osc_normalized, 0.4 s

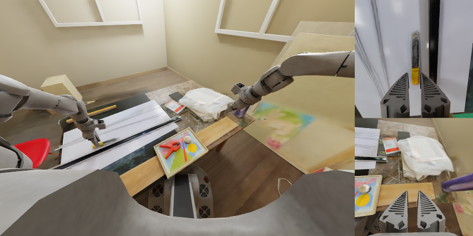R 425 -326 231, 43 9 -90, 47 -87 14, 35. L 289 621 34, -5 15 -99, -89 -45 -3, 41. Base. Head 0 45. Camera -113 26 708, 70 0 -71, 1 -100 0

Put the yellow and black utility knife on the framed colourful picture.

[0.000, 0.000, 0.000, 0.000, 0.000, 0.000, 0.40, 0.035, 0.018, -0.027, 0.004, -0.008, -0.001, 0.31, 0.000, 0.000, 0.000, 0.000, 0.000]
